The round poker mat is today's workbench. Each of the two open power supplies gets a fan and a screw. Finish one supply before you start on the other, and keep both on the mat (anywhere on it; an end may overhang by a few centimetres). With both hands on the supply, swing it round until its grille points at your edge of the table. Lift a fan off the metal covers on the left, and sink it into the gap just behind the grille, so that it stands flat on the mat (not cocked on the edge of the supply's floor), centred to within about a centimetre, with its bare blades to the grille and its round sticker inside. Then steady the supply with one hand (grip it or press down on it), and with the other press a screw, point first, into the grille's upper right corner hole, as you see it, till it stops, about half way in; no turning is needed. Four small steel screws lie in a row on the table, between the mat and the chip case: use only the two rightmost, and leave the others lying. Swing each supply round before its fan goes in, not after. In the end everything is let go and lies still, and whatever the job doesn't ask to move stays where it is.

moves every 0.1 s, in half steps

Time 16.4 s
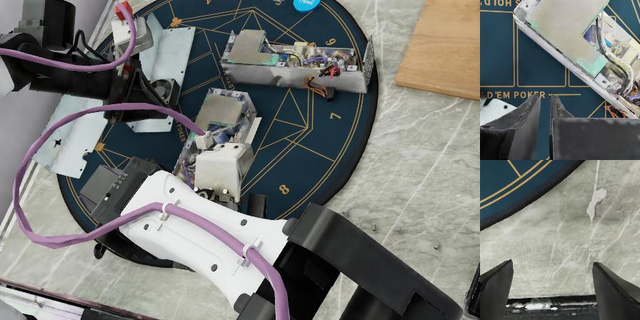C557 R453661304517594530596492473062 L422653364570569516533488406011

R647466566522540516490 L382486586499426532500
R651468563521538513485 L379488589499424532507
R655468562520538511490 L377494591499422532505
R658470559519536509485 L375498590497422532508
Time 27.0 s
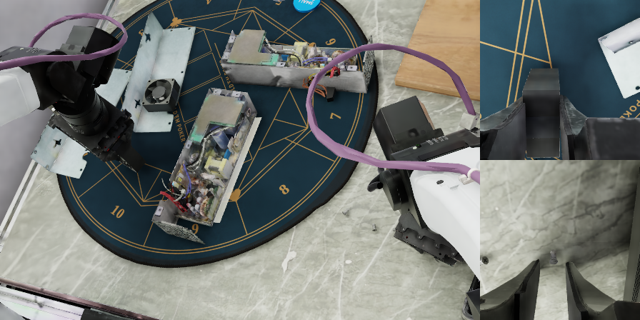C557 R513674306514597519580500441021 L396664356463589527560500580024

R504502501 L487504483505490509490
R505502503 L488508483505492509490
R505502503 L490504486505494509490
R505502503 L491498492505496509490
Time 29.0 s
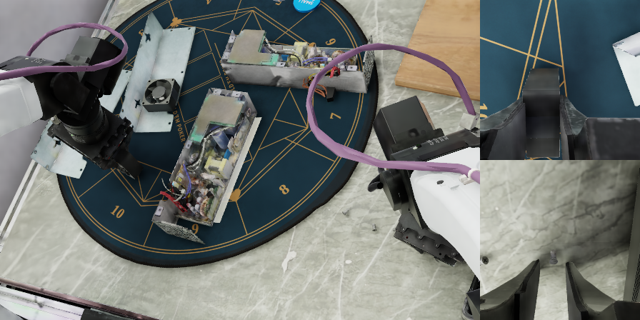C557 R513674306514597519580500441021 L395665354458587528557501582024

R506482505 L500520500
R504482507 L501520502
R502484506 L501516504
R502484506 L501512504
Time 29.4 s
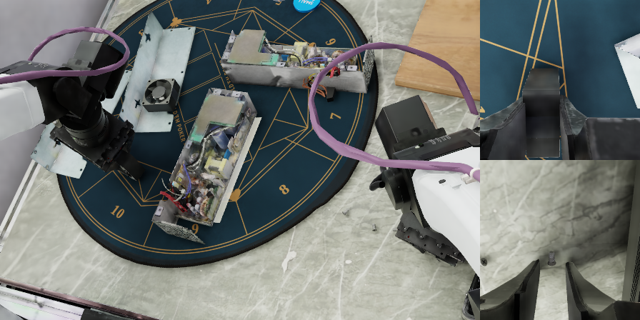C557 R513674306514597519580500440021 L395666354459586529557500582024

R500488506 L501512502496500499540
R500490506 L500512500496500499540
R500492506 L502504499494516500540
R500494506 L502498501494530500527
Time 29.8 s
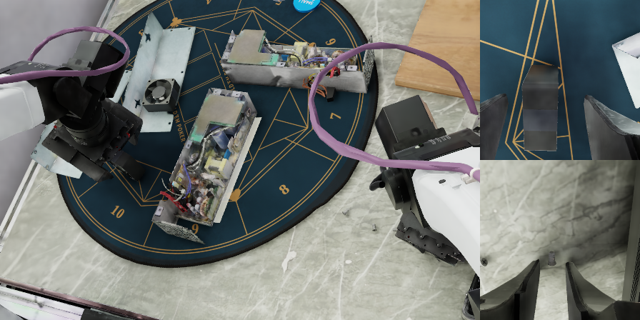C557 R513674306514597519580500440021 L395666354459586529559500581069

R500498506 L504486501492554500523
R501500504 L509474502491572498514
R501502504 L512458507494586495500
L514454512494592494500
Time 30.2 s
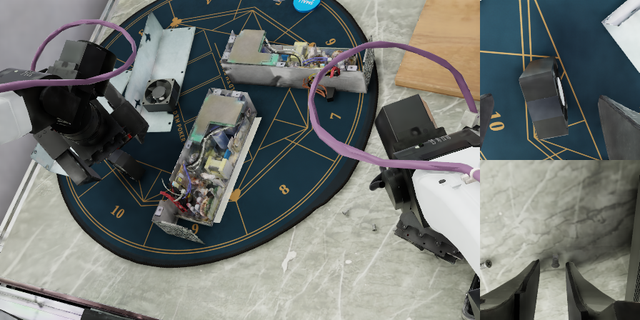C557 R513674307514597520580501440021 L396663354469587537580503560087

L514462512493596496500
L516470510491600497500
L519484509491602497500
L519490507493604496500
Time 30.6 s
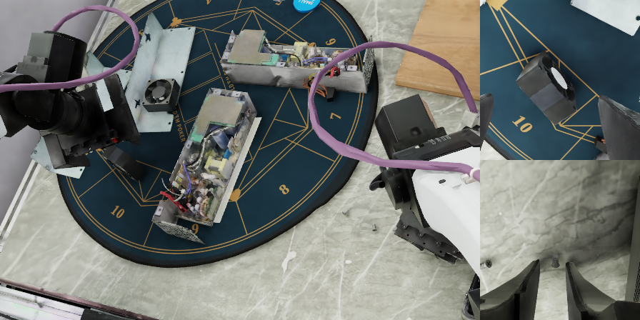C557 R513674307514597520580501440021 L396659354487590542598505521087

L521502508494604495493
L522510510496604493493
L524518511498602492491
R502504499 L524524511499600490495
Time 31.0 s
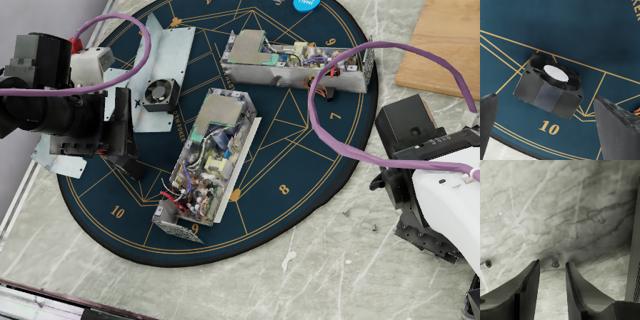C557 R513674307514597520580501440020 L397660354505592540597504478079

R502502499 L524528511499588490494
R502502499 L522530510497576490500
R504502499 L520524511500552492500
R504502499 L517516509500534492500
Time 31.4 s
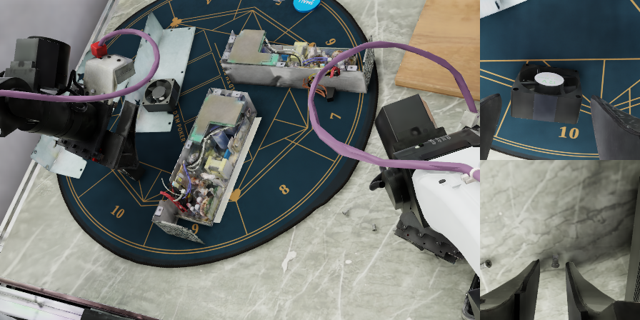C557 R513674307514597520580501440020 L398663353517592534586503449074

R504502499 L517506509502520491500
R504502499 L516506510502514491500
R504502499 L513506509502510491500
L513506509502508491500
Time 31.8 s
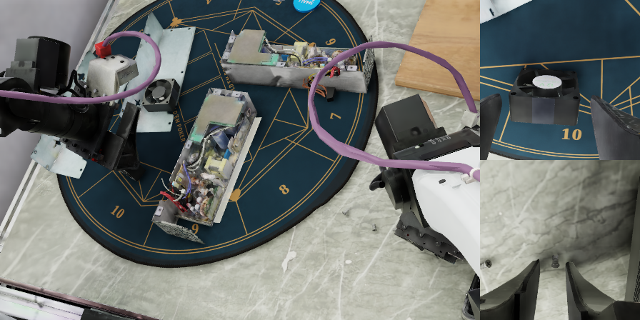C557 R513674307514597520580501440020 L399663354520592534583503445074

L511506507500506492500
L507506504498504494500
L505504503
hold
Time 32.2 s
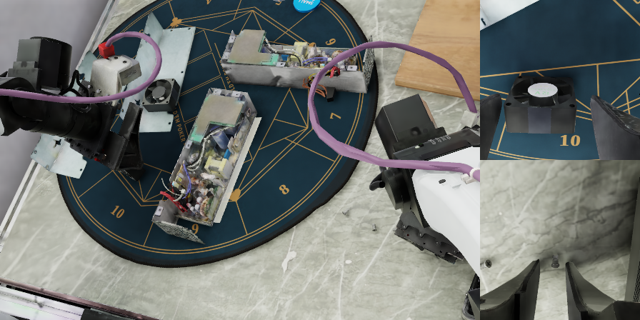C557 R513674307514597520580501440020 L400665354523592533582500443074

L501496502
L499496502
L499496502
L499496502
L499496502
L499496502
L499496502
L499496502
R502494499 L499496502502500499468
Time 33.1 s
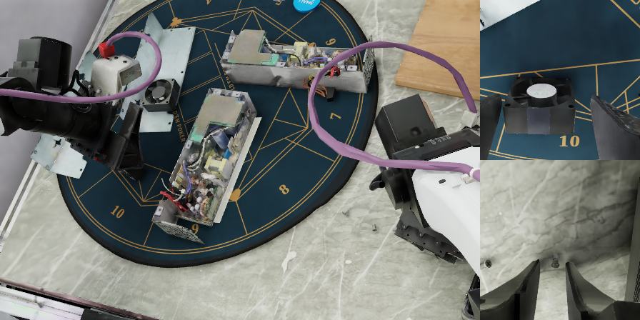C557 R513674307514597520580501440020 L400665354524592533582499443070

R502484499 L499496502502500499468
R503486497 L499496502500500500477
R503488495 L500498500500500500489
R501490496 L502486499500500500488
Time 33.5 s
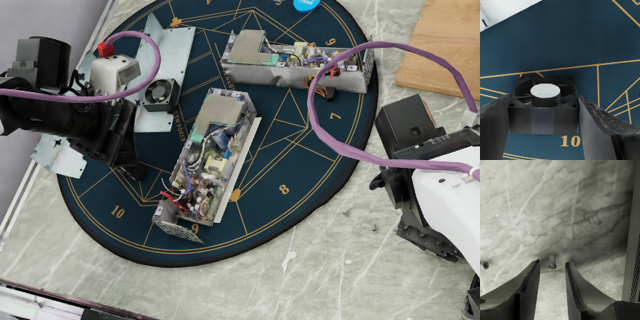C557 R514674307515597520580499441020 L400664355523591533582499443054

R499492496 L502472499500500500488
R499494496 L505452496
R497496497 L506436494
R497498497 L511420486
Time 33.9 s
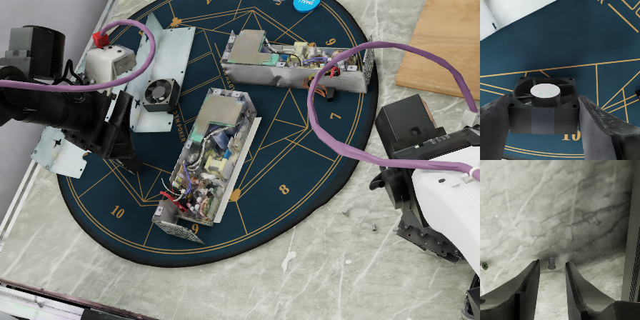C557 R514674307515597520580499441020 L400659356524591533582500443054

R497500497 L513406479
R499502496 L529402458498494501490
R499502496 L544404439494488502490
R497502497 L566430407490478503490
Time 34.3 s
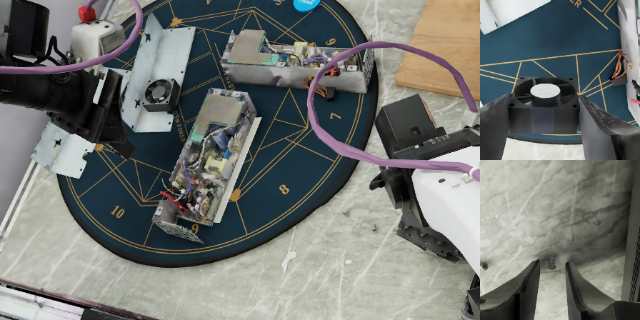C557 R514674307515597520580499441020 L406645353524590535582500443054

R497502497 L578452391489468505490
R497502497 L578478384489460505490
R499502496 L571492391489454505490
R497502497 L555506404490452507490
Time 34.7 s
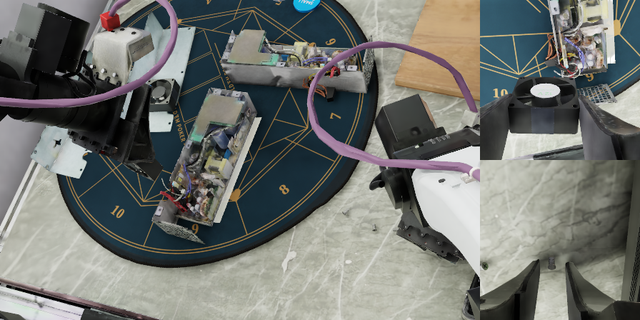C557 R514674307515597520580499441020 L422639338522591534587498450054

R497502497 L543514414490452507490
R497502497 L527528431492458509490
R497502497 L517540445494464508490
R497502497 L500550466496472507490
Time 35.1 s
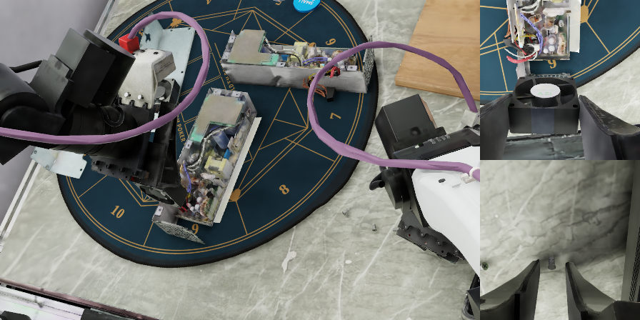C557 R514674307515597520580499441020 L429642328516593533593498463054

R497502497 L490552482498478507490
R499502496 L490538495502484506490
R499502496 L494522502506488505490
R499502496 L497512503505492503490
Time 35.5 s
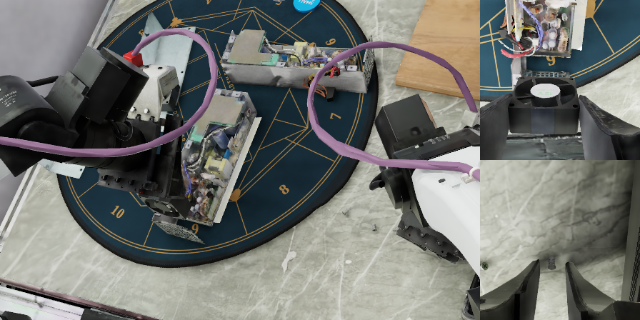C557 R514674307515597520580499441020 L429646326513594533595498468054

R497502497 L496510501505494503490
R497502497 L495512497504496505490
R497502497 L493512496502496506490
R497502497 L493510496502496506490
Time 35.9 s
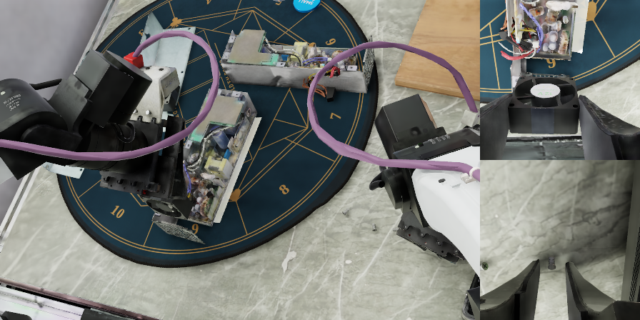C557 R514674307515597520580499441020 L429647326511593534595500469054

R497502497 L495506497
R497502497 L496502499
R499502496
R499502496
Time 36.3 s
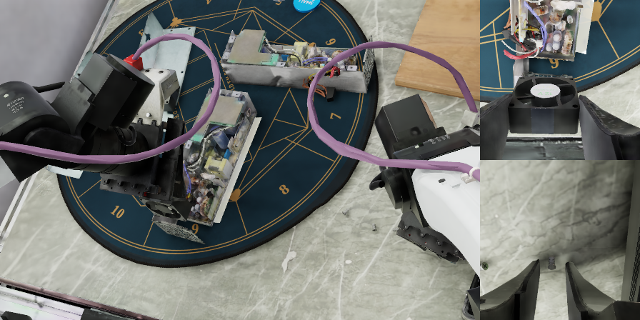C557 R514674307515597520580499441020 L428647326510593535596501471054

R499502496
R497502497
R497490497 L505502503499508498490
R498480499 L510504505499516498490
R494482495499504502500 L510512505499514498490
R489484493 L509518502498512499490
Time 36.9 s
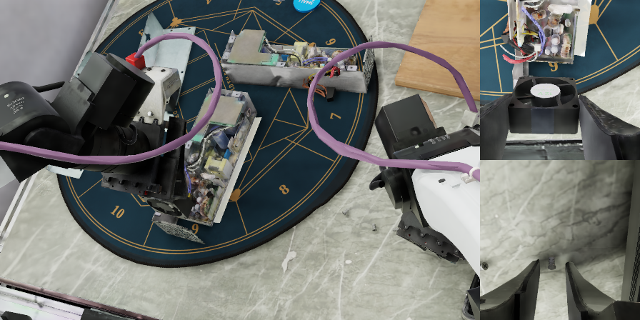C557 R514674307515597520580499441020 L429648327511593536595501468054

R490486495 L506534498498510499490
R491490497 L503542497496508499490
R491492497 L502552493498506499490
R492496494 L503552491498506499490
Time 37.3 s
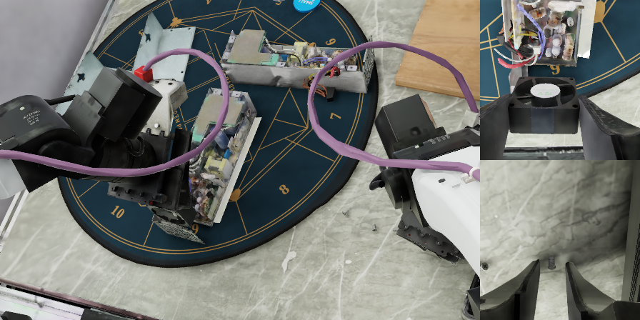C557 R514674307516597520580499440020 L427654326510593534594502467054

R492498494 L506554492499506498490
R492500494 L508548493499506496490
R492502494 L510532497501506496490
R492502494 L508518498
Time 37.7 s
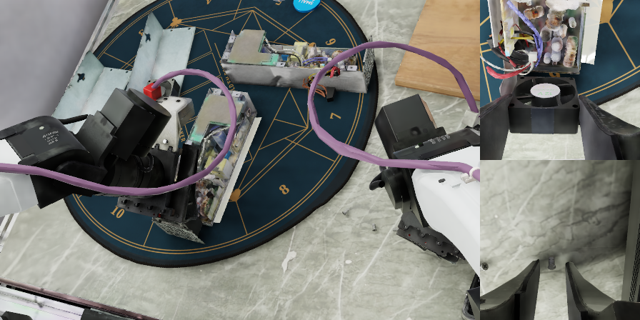C557 R514674307516597520580499440020 L427660325511593535594502467054

R492502494 L508508498
R492502494 L508504498
R492502494 L506504498
R492502494 L505504496
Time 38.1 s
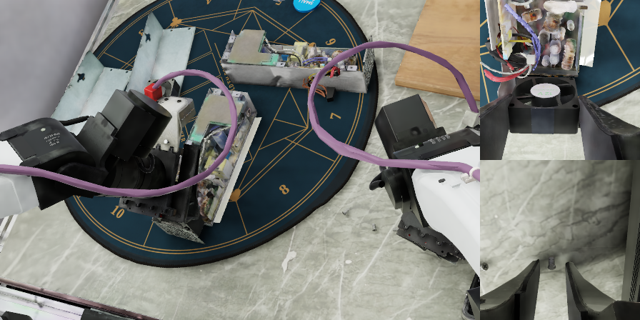C557 R514674307516597520580499440020 L428661325512593535594501467054

R492502494 L505504496
R492502494 L503504497
R492502494 L501504498
R492502494 L499504498
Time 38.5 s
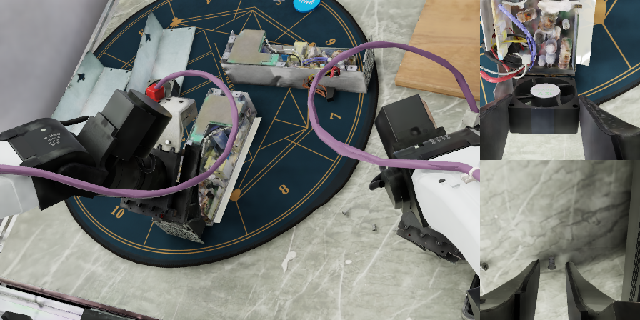C557 R514674307516597520580499440020 L428661325513593535594500465054

R492502494 L499504498
R492502494 L499504498
R492502494
R492502494
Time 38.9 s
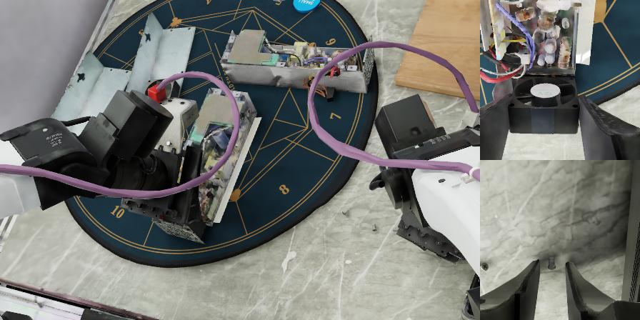C557 R514674307516597520580499440020 L428661324513593534593500464054

R492502494
R492502494
R492488494 L498506499
R492476494 L497512497
R492474494 L497512497
R492476494 L499514498
R491476498 L499518498
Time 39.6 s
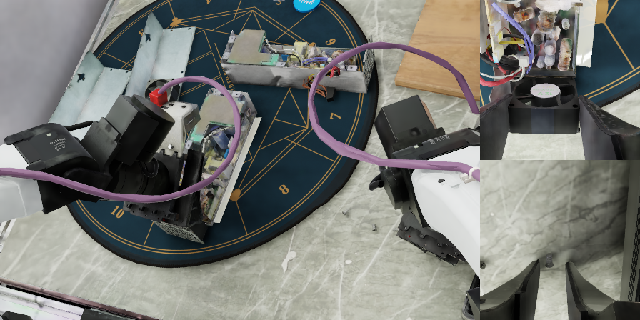C557 R514674306516597519579499439020 L428663324513593534593500464054

R490476503 L498516499
R490480503 L498512499502500499490
R490484503 L498506499506500498490
R491488505 L498504499506500498490
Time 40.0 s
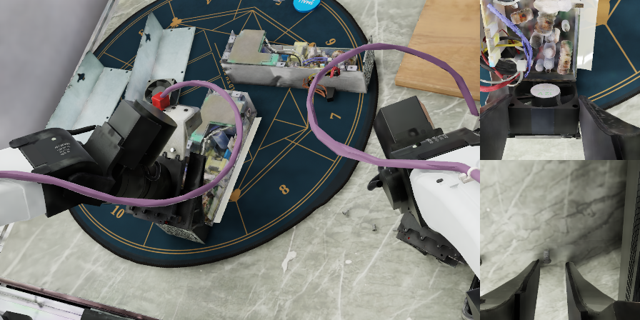C557 R514674305516597517579497439020 L428665324513593535593500464054

R494492506 L498504499
R494496506 L498504499
R494500506 L498504499
R494502506 L498504501
